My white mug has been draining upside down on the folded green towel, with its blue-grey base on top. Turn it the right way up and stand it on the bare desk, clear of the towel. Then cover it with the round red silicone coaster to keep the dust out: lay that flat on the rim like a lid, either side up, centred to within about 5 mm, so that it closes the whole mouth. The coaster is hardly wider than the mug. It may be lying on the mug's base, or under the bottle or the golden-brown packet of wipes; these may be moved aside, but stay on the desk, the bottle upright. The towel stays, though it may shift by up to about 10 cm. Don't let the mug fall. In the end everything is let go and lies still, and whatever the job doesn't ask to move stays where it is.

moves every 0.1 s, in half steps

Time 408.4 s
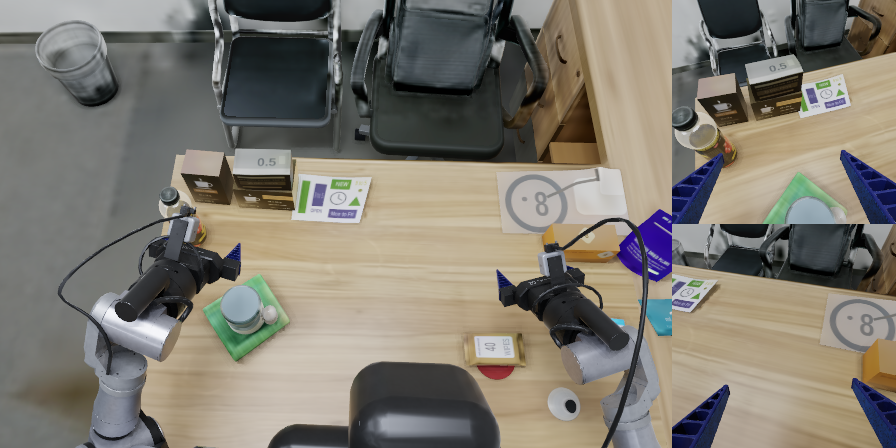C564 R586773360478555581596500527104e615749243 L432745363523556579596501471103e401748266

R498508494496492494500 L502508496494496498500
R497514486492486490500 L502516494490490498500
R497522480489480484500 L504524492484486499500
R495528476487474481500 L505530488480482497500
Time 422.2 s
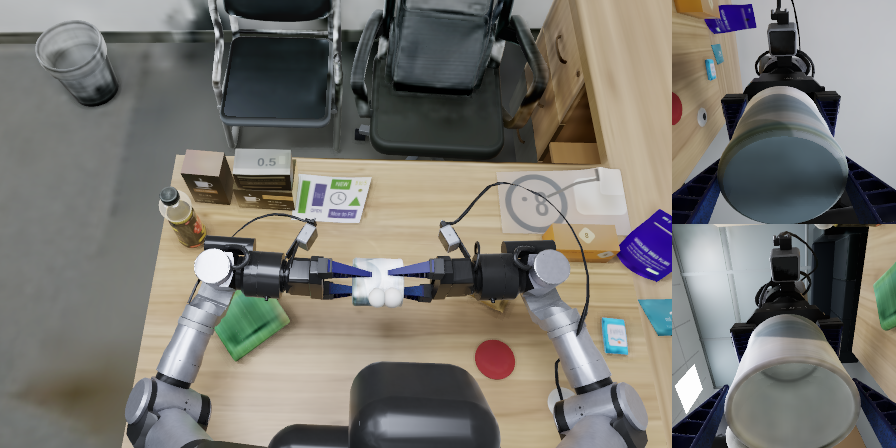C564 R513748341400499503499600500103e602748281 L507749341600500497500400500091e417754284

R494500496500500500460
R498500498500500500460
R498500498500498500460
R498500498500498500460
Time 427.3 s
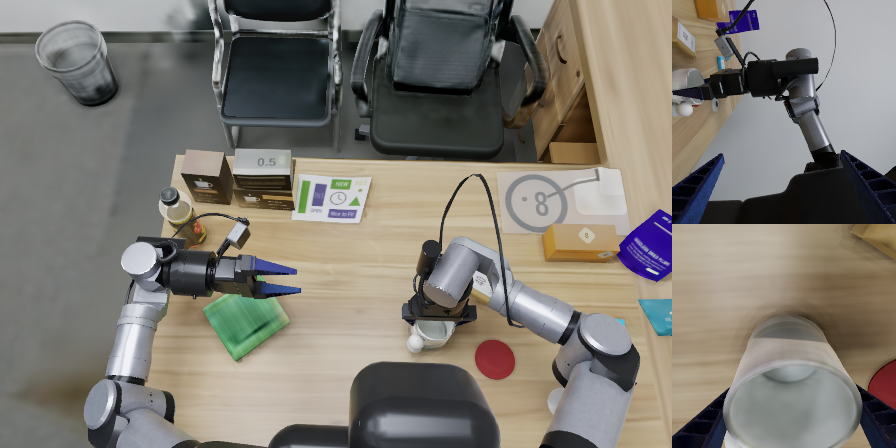C564 R545810337499600500600501497091e595729303 L474749342600500497500400500103e405743283

R502506500502500498514
R502506498500500498511
R502504500
R504504500
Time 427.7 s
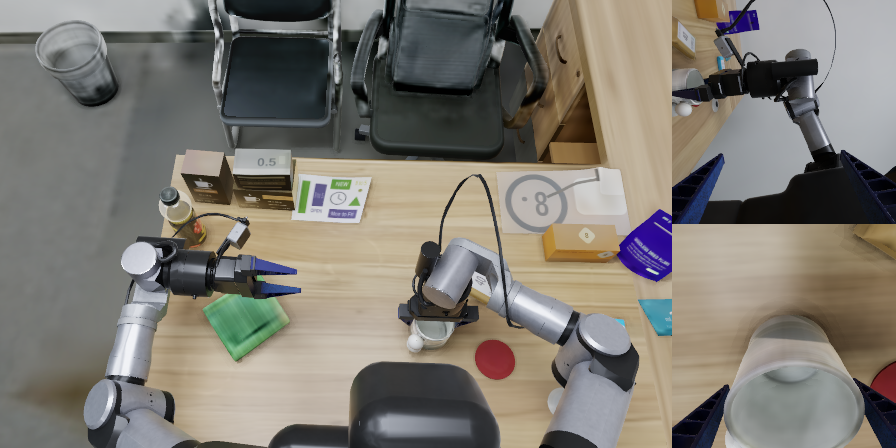C564 R544810337499600500600501497103e594729303 L474749342600500497500400500103e405743283

R504504500
R504502500
R502478500
R502456500
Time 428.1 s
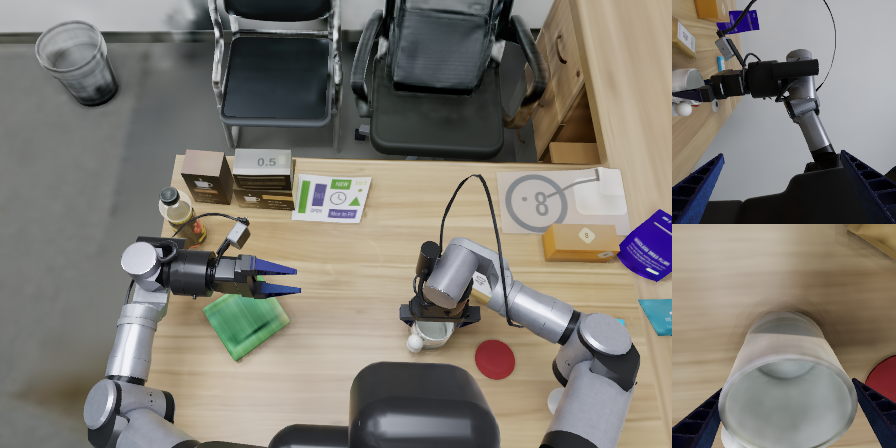C564 R545808337500600500600500497103e595728303 L474749342600500497500400500103e404742283

R498434506 Le492490500
R498428504 Le492488500
R496436504
R520448493
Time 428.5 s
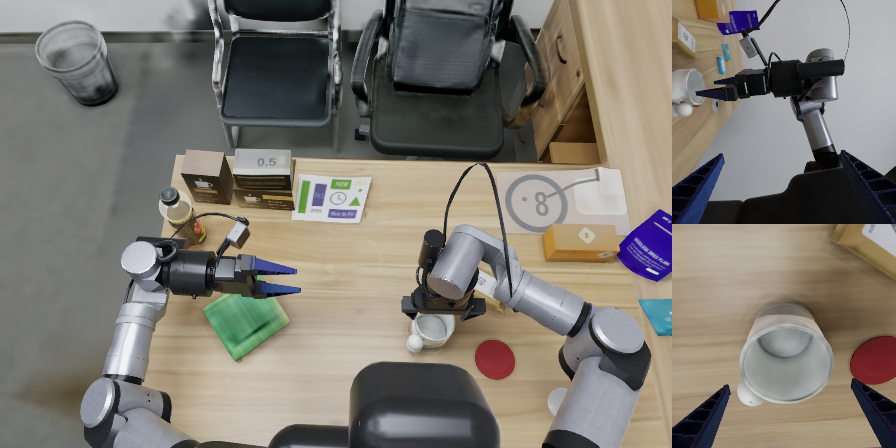C564 R546795336500600500600500497103e597722304 L474748342600500497500400500103e404741283

R543454482e547454482
R545462482e547454480
R549486480
R559504471
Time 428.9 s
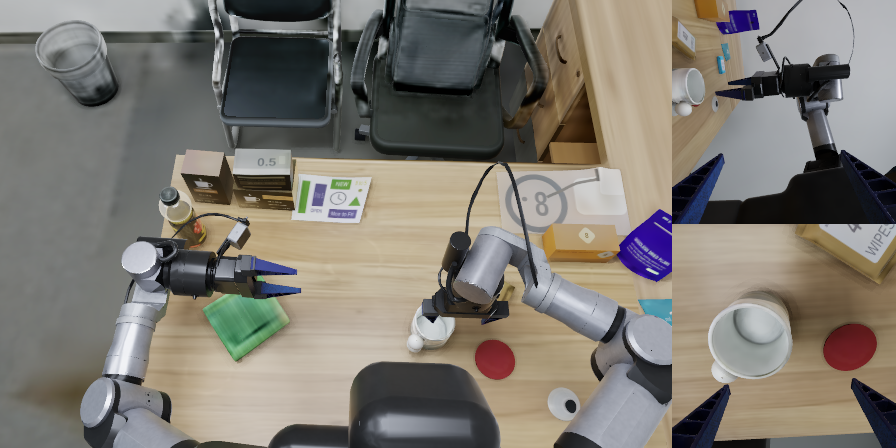C564 R556790332500600501600500497103e606715299 L474749341600500497500400500103e404741283

R565510467
R535506480
R533512480
R549520476
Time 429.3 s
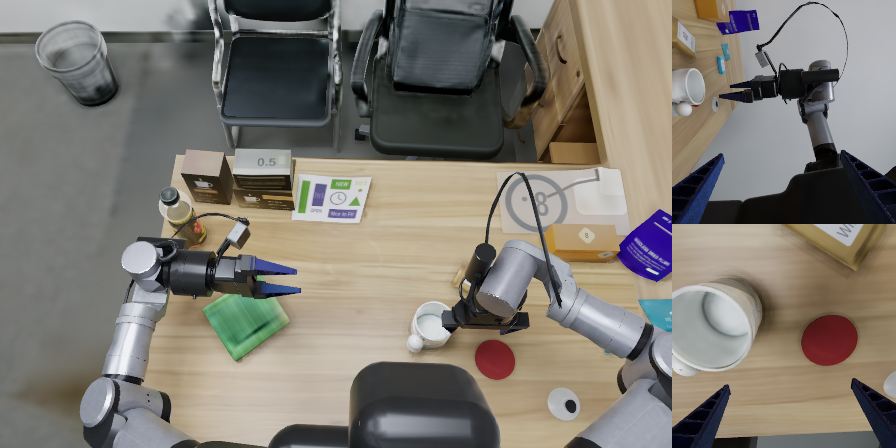C564 R566793327500600500600500497103e614714292 L474749342600500497500400500103e404741283

R563526471
R535516482
R525528487
R531546485 Le494490502
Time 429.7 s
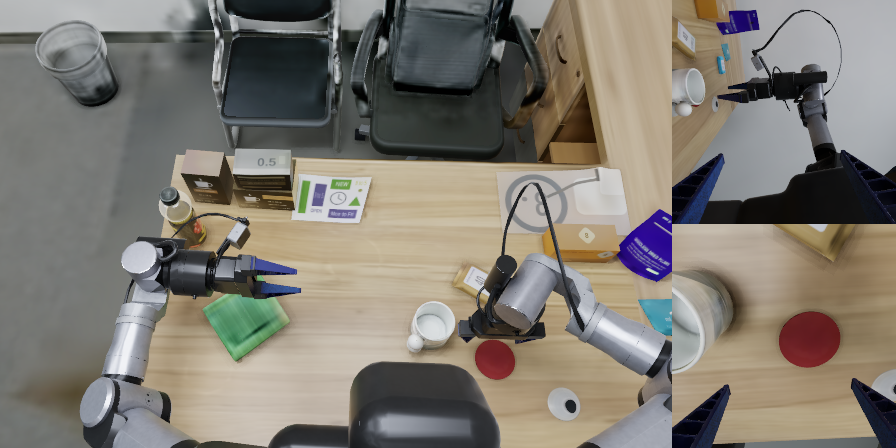C564 R574798324500600501600500497103e619713285 L474748342600500497500400500103e403741283

R539554478 Le494490502
R525534485
R516530491
R512534495
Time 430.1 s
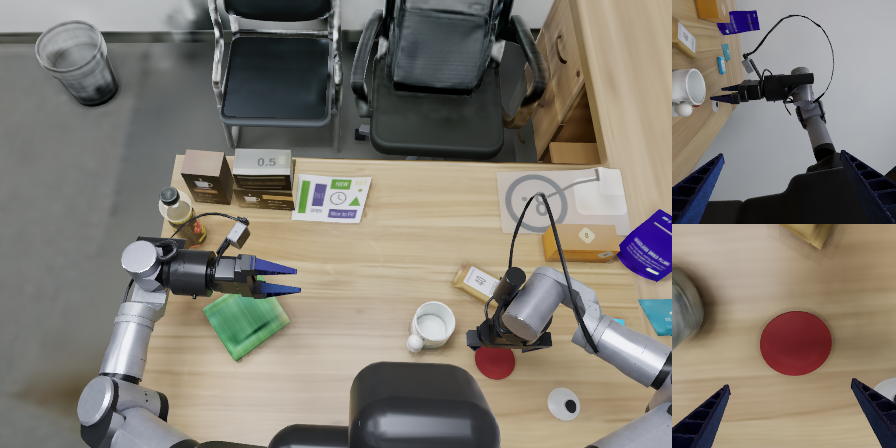C564 R579806322500600501600500497103e621715282 L474749342600500497500400500103e403740283

R510534494
R506526496
R506522496
R504518496
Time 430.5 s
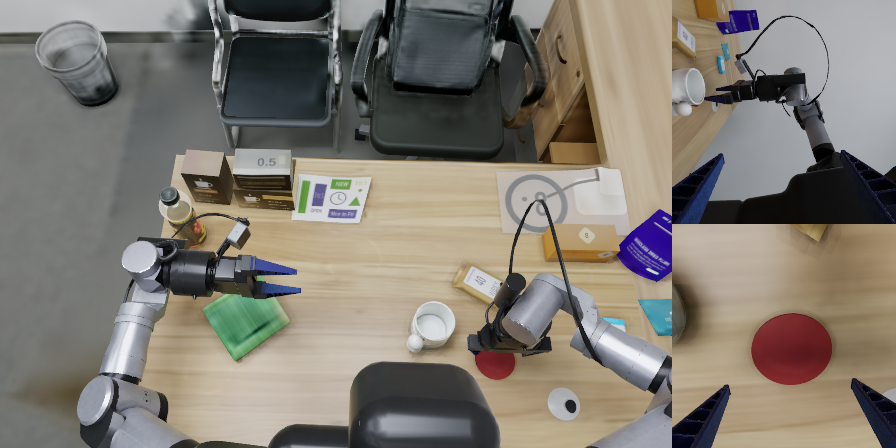C564 R580811321500600501600500497103e621717281 L474749342600500497500400500103e403740283

R504516498
R502512498
R504512498
R502512498
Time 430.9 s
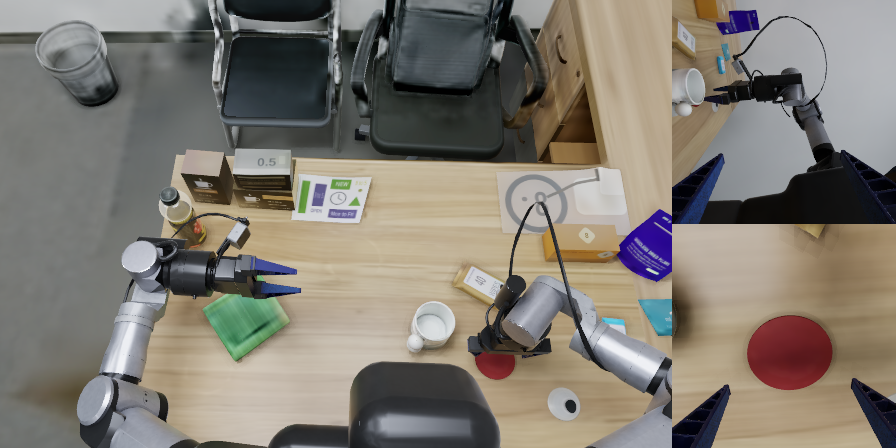C564 R581814321500600501600500497103e621718281 L474749342600500497500400500103e403740283

R504512498
R502508498
R502504500
hold
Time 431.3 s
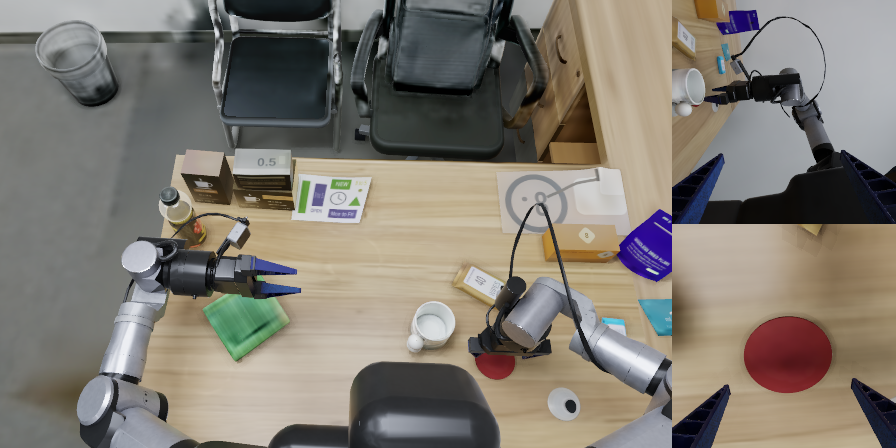C564 R581815320500600500600500497103e621719281 L474749342600500497500400500103e403740283

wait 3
R498524500
R498544500
R502544496
R504532498
